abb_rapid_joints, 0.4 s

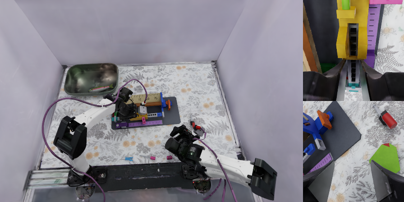R joints 61 51 21 -33 60 92, 204 -207 88, 87 -23 -44, -44 -76 -48, 68. L joints -33 106 77 -47 14 54, 311 91 63, 6 -34 -94, -100 -5 -5, 22. Camera -81 -27 966, 48 -3 -88, -4 -100 1
T_ROB_R: MoveAbsJ [60.7,51.3,21.0,-32.8,60.1,92.0], vmax, fine, tool0;
T_ROB_R: g_MoveTo 68.2;
T_ROB_L: MoveAbsJ [-32.6,106.3,77.0,-46.8,14.5,54.0], vmax, fine, tool0;
T_ROB_L: g_MoveTo 21.8;

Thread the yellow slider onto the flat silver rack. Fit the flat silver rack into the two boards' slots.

T_ROB_R: g_MoveTo 68.5;
T_ROB_L: MoveAbsJ [-33.9,108.4,79.3,-48.1,11.8,52.7], vmax, fine, tool0;
T_ROB_L: g_MoveTo 0.0;
